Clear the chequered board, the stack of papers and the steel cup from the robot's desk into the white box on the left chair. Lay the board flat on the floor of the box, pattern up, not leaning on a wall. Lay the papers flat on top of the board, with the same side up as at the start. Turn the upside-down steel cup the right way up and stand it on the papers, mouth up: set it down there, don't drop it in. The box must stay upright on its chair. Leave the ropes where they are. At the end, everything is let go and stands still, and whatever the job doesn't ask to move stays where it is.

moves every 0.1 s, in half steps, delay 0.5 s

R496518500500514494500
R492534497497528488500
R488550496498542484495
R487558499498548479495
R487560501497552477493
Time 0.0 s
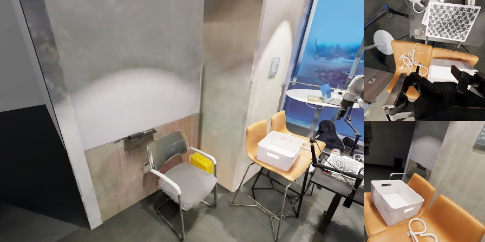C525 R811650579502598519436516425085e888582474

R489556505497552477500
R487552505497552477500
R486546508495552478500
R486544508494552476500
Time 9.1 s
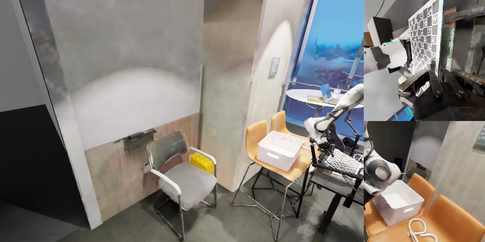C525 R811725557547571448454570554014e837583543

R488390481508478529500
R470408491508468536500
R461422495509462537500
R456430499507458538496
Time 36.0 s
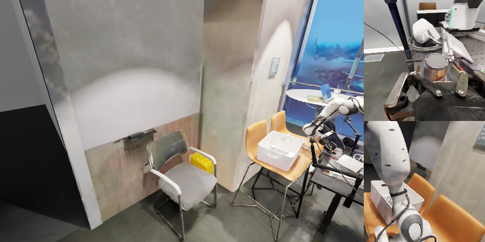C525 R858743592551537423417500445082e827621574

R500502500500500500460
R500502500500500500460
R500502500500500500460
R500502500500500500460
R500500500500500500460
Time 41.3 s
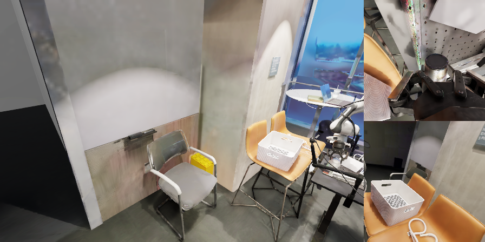C525 R815737548477585454563477426064e848575531

R482522518500502506490
R482518518
R480512519
R480510519
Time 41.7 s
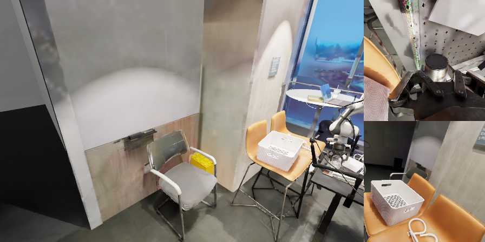C525 R815739547476585453564477426064e846576534

R480508519
R482508518
R485506515
R490506508
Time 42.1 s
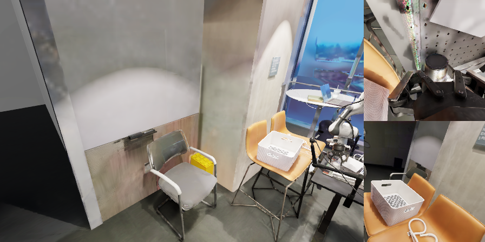C525 R815741546476585453564478427064e845577536

R495504504
hold
hold
hold
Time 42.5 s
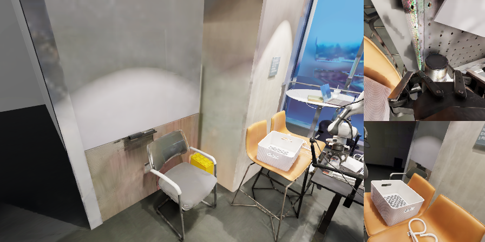C525 R814742548475585454564479426064e844578537

R500500500497500499521
R500500500497500499521
R502500499497500499521
R501498497499500498514
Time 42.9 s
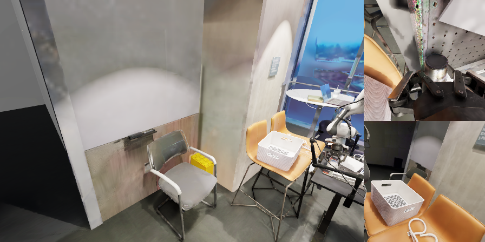C525 R813743549474585454564480426064e844578539

R503496497500500500505
R504494498
R502494499
R502494499
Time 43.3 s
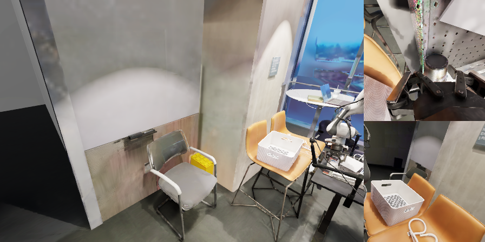C525 R812743549474585454564480426075e843578539

R502494499
R502494499
R502494499
R502494499
R506470508498500496500
R510444520498502490500
R513424531498504486500
R512412538499506483500
R511420541500506478500
R513430542497506473500
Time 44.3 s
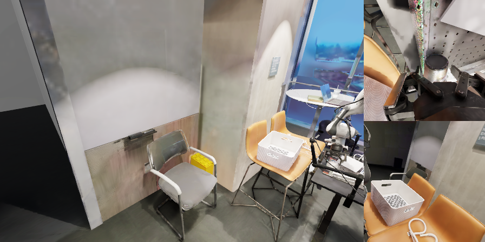C525 R813743549474585454564479426085e844578539

R517452545496508465489
R521470550494508459489
R524486553493510453484
R526496556490510450493
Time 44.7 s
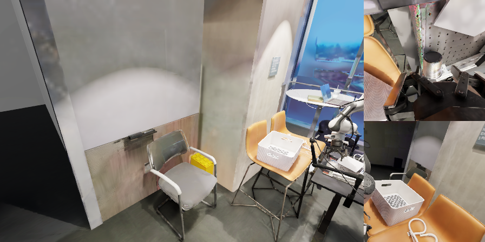C525 R815734553480585452562473426085e849575532

R525502559489510448487
R521508561488510446493
R519512561488510446485
R517514562488508446491
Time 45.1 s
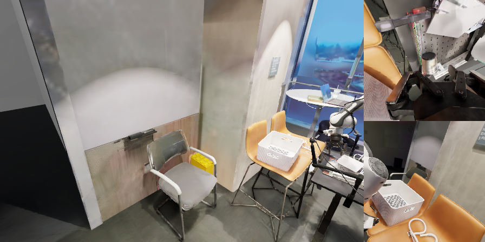C525 R819725559493587451555462425072e852573526

R515516561488508446485
R513516562488506446493
R511516563488506446487
R509518563490506446493
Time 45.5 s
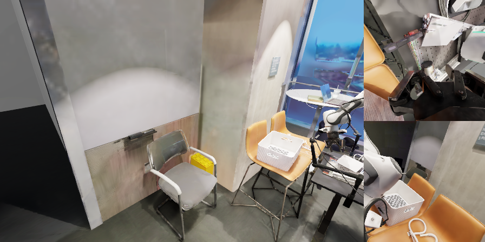C525 R825722566513584448540448425059e850574531

R512522560490506446487
R514526555489506448493
R521538541491504454494
R522546528493504462500
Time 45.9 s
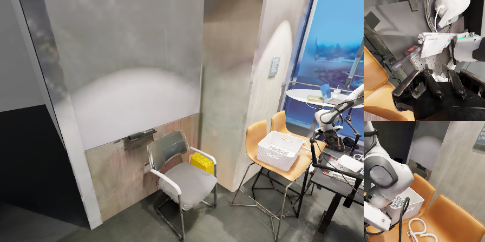C525 R831720573531576443521436426043e845579540

R518546516494502470500
R512544508495500478500
R507538506498498484500
R502534504497498488500
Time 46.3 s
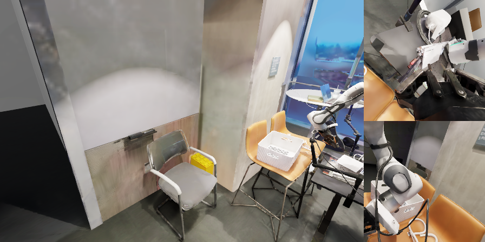C525 R836719580547563438501430429029e838586550

R499532503498498490500
R499530503498498490500
R498530501498498490500
R498532501499498492500
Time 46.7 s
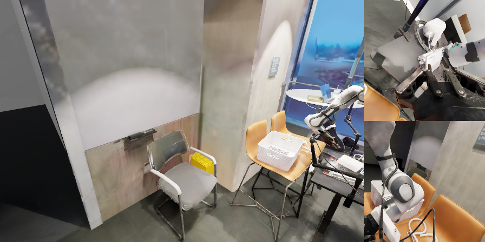C525 R842723582553555435490428431028e834592556

R496532502499498492500
R493528503500498494500
R486526504
R484524504
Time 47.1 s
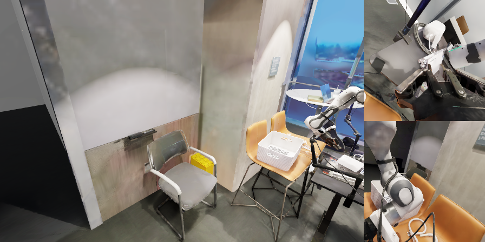C525 R845724582555552435486428432028e834594558

R483524505
R483524505
R484522504
R488518503
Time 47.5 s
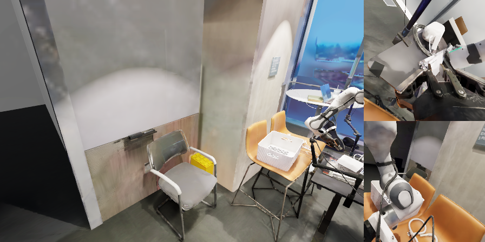C525 R847726581556550434484428432028e833595559

R492512501
R496504502
hold
hold
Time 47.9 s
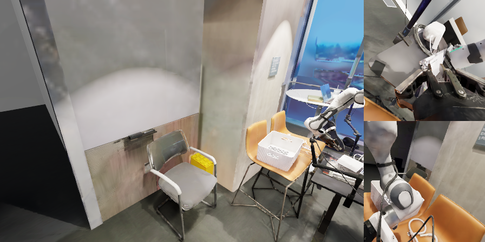C525 R846727582557550434483429432028e832596560

R499496498
R500496496
R500496496
R500496496
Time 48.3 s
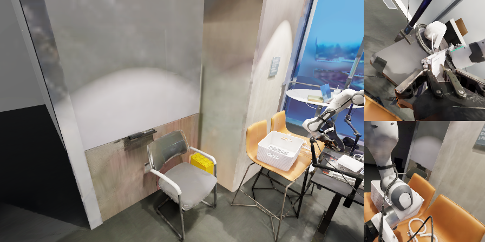C525 R845729582558549435483429432028e830599561

R500496496
R498496496
R498496494
R498498494
R500498494
R501500493
R502500495
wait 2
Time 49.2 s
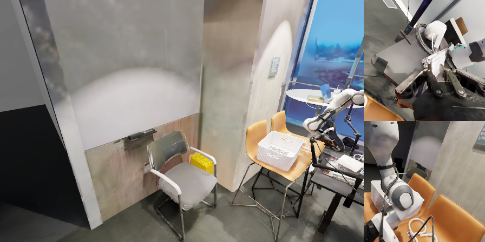C525 R845729583558549435483429432028e830599561

hold
hold
hold
hold
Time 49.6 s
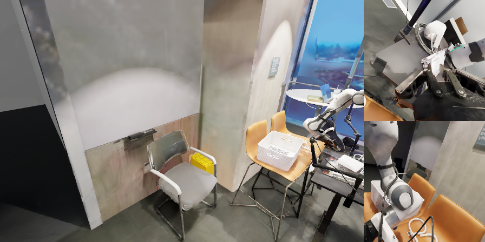C525 R845729582557549434483429432028e831598561

hold
R511510491
R522518480
R531524470
R536526467
R529518477
R527514482
R525510487
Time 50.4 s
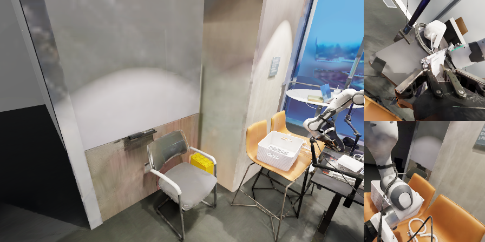C525 R845729581557549434483429432028e831598561

R523508493
R524506494
R524506494
R522506495
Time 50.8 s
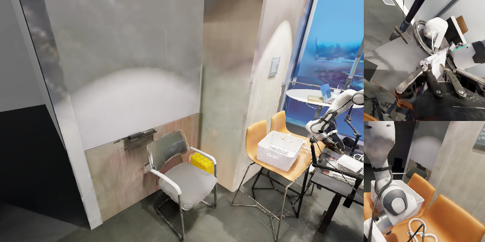C525 R849733576556549433483428433028e832598561

R524506494
R524506496
R523506497
R520504500
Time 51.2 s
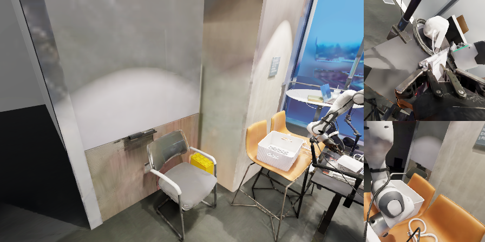C525 R850735574556549433483428433028e832598561

R517500504
R517498504
R517498504
R517498504
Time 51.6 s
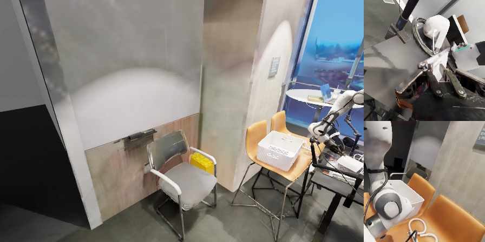C525 R852736572556549433484427433028e832598561

R517498504502496495500
R515498505
R512498504
R510498502
R504498500
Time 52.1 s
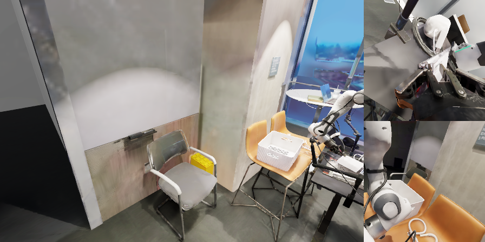C525 R852736571556550434484428433028e833598561

hold
hold
hold
hold
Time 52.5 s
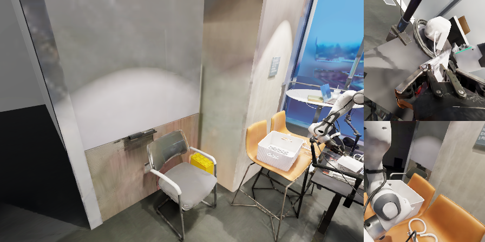C525 R854736572557550435484428432028e833597561

hold
hold
hold
R499500498498502501472
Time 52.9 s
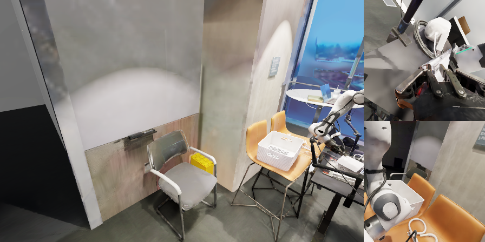C525 R854736572558549435484429432028e833597561

R499500498498502501472
R500498496497502499475
R501496491496502500485
R497504497498502501489
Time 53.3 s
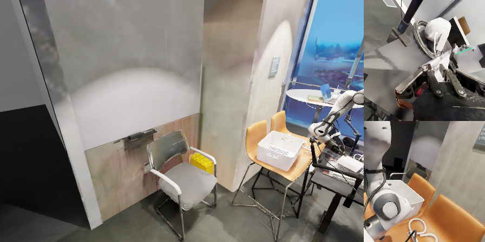C525 R854736572558549435484429431028e832597561

R494504500501502502489
R493506503501502502490
R493506503
R493506503
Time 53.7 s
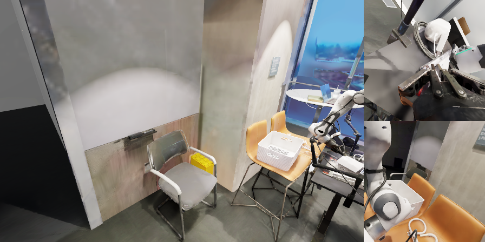C525 R855736572558549435484429432011e832597561

R493506503
R493506503
R493506503
R493506503
R495504504
R495504504
R497504503
R500504504
R500504504
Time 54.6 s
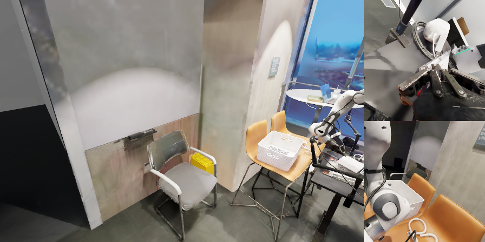C525 R855736571558548435483429432011e832597561

R502504504
R502504504
R502504504
R502504504
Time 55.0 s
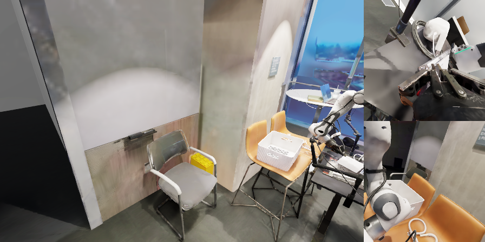C525 R854736572557549434483429432010e832597561

R502502504
R494492502
R488482503
R481462495
R472442486
R470420469
R470404454
R476392443
R481384434498498496492
R486364445498500496493
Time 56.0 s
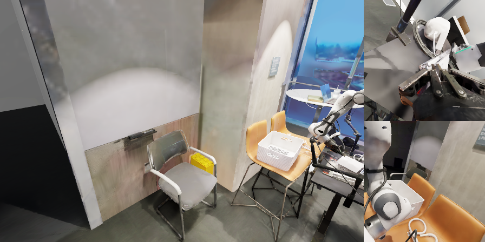C525 R853736572557550435484429432010e833597561

R487346460500500496494
R473342477503506497494
R458344487506510500500
R440372492510516502500
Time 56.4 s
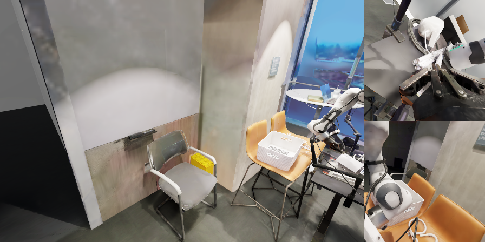C525 R847727570556551435485428432007e834592555

R430396499513520505500
R425418501513524505496
R425428501512524504496
R424434504512526504496
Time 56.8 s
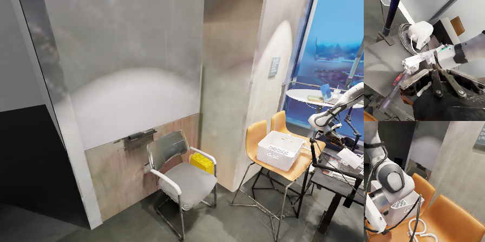C525 R842710568555551434484429431005e838583546

R424436504512526504496
R448446496507518501496
R448444494507518501496
R441444494507520501496
